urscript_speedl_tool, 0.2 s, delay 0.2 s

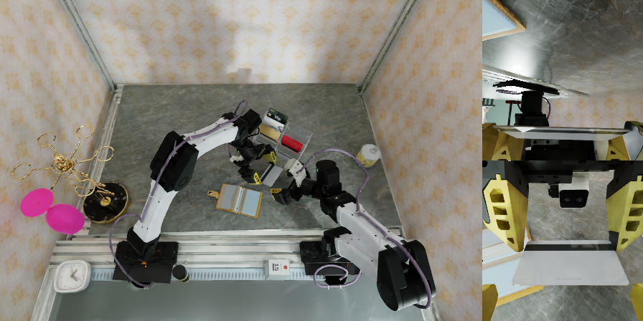R 149 860 415, -74 47 47, 55 3 83, 92. L 109 871 446, 62 65 -44, 56 3 83, 84. Camera 960, 2 87 49, 100 -2 0

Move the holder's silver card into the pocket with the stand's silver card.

speedl(in_tool([-0.005, -0.002, -0.027, 0.00, -0.01, -0.01]), a=5) # right
rq_move(0) # right
speedl(in_tool([0.022, -0.009, -0.045, 0.01, 0.00, 0.02]), a=5) # left
rq_move(53) # left
